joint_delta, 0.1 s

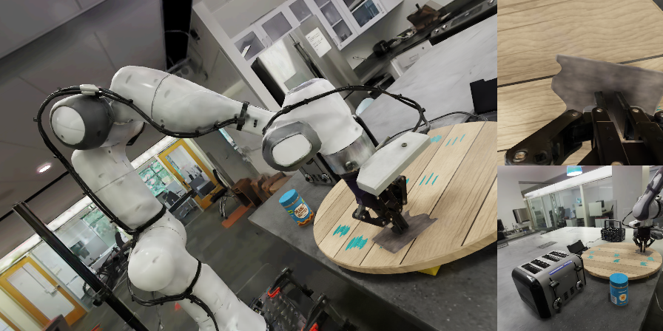R joints -13 6 -21 -140 7 145 -125, 398 -265 70, 0 3 -100, -99 10 1, 15. Camera 112 -680 432, 27 95 -15, 72 -30 -62

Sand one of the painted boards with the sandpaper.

R488473486459481505488499
